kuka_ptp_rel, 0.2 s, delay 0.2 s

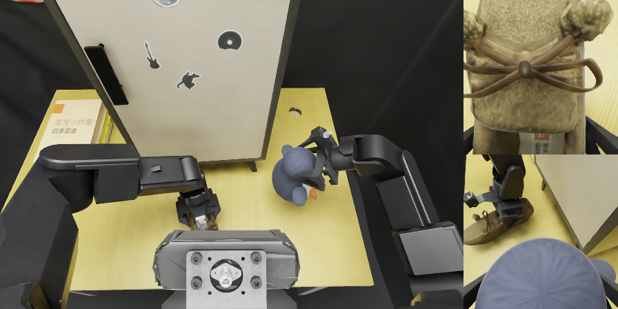R joints -19 34 12 -93 -64 59 67, 389 -168 304, 20 78 -59, 97 -25 -1, 81. L joints 58 -18 -104 77 -38 -61 29, 324 84 75, -33 -10 -94, -28 96 -1, 75. Camera 61 -1 886, 52 -1 -85, -1 -100 1

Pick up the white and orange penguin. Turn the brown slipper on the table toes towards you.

R: PTP_REL {A1 -0.18, A2 0.24, A3 2.07, A4 -1.35, A5 -2.09, A6 0.46, A7 0.30}
R: GRIP(40.9)
L: PTP_REL {A1 1.71, A2 1.46, A3 -3.97, A4 -0.33, A5 -2.77, A6 2.90, A7 3.34}
L: GRIP(35.3)
